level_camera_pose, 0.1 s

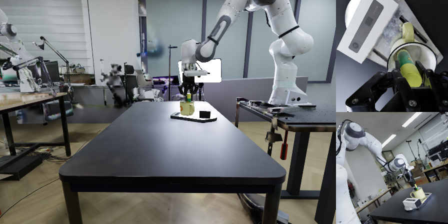R 129 170 1112, 3 100 2, -94 3 -33, 30. Camera 289, 0 22 98, 100 1 0
R532543528503600502406503467030

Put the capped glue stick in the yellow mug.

R529546527500600500406500467000
